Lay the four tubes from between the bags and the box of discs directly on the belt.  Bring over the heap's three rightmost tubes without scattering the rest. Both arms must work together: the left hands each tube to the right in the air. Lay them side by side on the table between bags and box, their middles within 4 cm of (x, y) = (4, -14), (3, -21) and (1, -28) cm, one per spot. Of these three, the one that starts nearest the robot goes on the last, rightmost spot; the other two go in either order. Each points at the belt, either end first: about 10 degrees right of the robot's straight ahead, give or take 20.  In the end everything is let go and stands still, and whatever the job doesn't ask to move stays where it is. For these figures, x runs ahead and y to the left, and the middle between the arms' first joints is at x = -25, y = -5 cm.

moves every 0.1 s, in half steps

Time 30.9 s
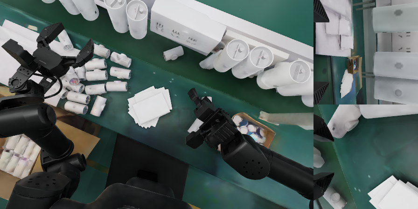C586 R547673276501582557418468547063e618606190 L439626326546525585588502452108e416656204

R518496477501492491500
R518498477501492491500
R516498480502492493500
R512498485501496496500
R513498487499494492500
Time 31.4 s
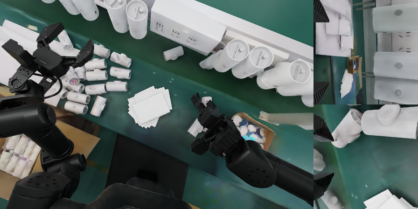C586 R551673271502581558413473541063e621602185 L439626326546525585588502452108e416656204

R510498486501490489500
R513498487502490489500e504494482
R511498488501490491500
R509500489500492494500
R509498490502494493500
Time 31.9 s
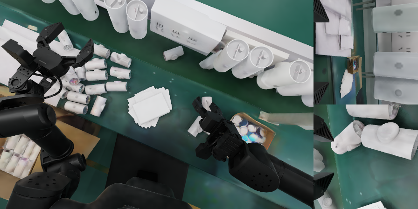C586 R553672268504580559408480534063e622600182 L439626326546525585588502452108e416656204

R506498494501496496500
R505500490501490489500
R506498494501484485500
R506496494501484485500
R506494498502488487500
